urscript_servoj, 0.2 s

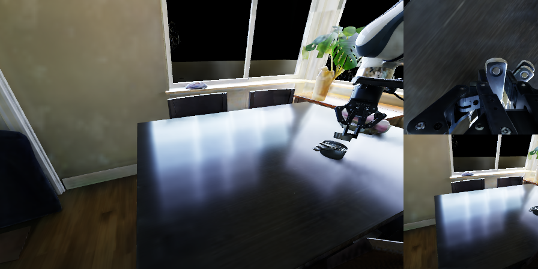R joints -42 30 11 -109 10 119 22, 485 -243 127, -15 37 -92, 87 49 6, 25. Camera 284 461 382, 79 -42 -45, -47 -88 0
servoj([-0.7311, 0.5265, 0.1859, -1.8981, 0.1673, 2.0817, 0.3772])
rq_move(183)

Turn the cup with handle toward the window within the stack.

servoj([-0.7566, 0.6426, 0.1529, -1.7251, 0.4184, 1.9427, 0.7158])
rq_move(254)
